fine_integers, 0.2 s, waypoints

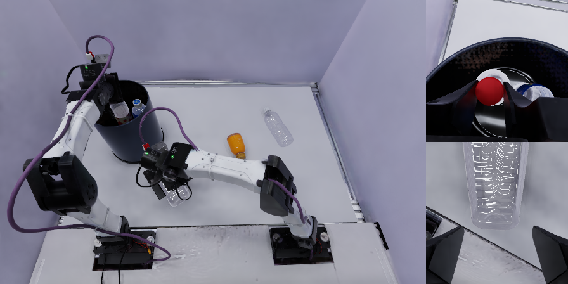R 165 129 121, 26 23 -94, 58 -82 -3, 87. L 477 362 239, 80 17 -57, 18 -98 -4, 31. Camera -110 9 856, 52 -2 -85, -2 -100 1
16527,12921,12137,-28261,-8911,-4887,8715,47678,36249,23911,-26741,-2232,-13933,3050

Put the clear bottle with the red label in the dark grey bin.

16162,12544,12518,-28684,-8842,-4917,8720,47480,36151,23496,-26870,-2179,-13777,0
